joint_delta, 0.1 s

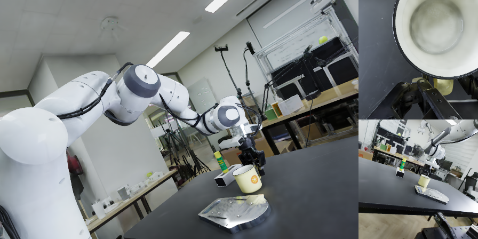R joints 10 64 -14 -68 18 124 12, 725 17 37, -10 4 -99, 34 94 1, 43. Camera -59 -473 335, 71 70 6, 65 -62 -44

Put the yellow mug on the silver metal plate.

R500500500500500499500499
